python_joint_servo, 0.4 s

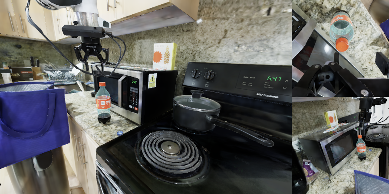R joints -5 -6 10 -116 12 120 -50, 568 98 285, 16 18 -97, -78 62 -1, 63. Camera 325 -461 329, 70 65 -29, 69 -72 5
arm.servo_j([-0.079, -0.112, 0.180, -2.017, 0.216, 2.095, -0.872])
arm.gripper.move(0.063)

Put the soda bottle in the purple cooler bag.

arm.servo_j([-0.092, -0.056, 0.168, -1.953, 0.209, 2.075, -0.875])
